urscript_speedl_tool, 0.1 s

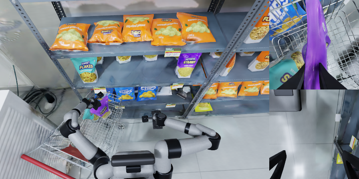R 153 1172 416, 0 100 3, -5 -3 100, 89. L -315 1252 605, 28 91 31, 74 0 -67, 18. Camera 1124, -1 86 52, 100 1 0

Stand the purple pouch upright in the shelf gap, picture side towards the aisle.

speedl(in_tool([0.000, 0.000, 0.000, 0.00, 0.00, 0.00]), a=5) # right
rq_move(2) # right
speedl(in_tool([-0.002, -0.004, 0.004, 0.00, 0.00, 0.06]), a=5) # left
rq_move(255) # left
